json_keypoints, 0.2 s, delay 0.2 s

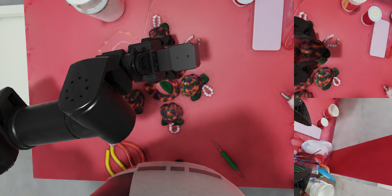R 264 -351 255, 79 18 -59, 23 -97 0, 92. L 264 2 70, 5 -38 -92, -99 -15 0, 44. Camera 282 -24 870, -15 12 -98, -1 -99 -12
{"right": {"points": [169.9, -373.0, 325.6, 251.4, -296.3, 254.7, 277.0, -405.8, 254.8]}, "left": {"points": [257.9, 47.3, 181.0, 232.9, -3.2, 70.4, 296.0, 6.3, 70.2]}}

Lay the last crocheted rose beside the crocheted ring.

{"left": {"points": [274.8, -6.8, 159.2, 263.1, -57.2, 48.9, 305.0, -49.2, 49.0]}}
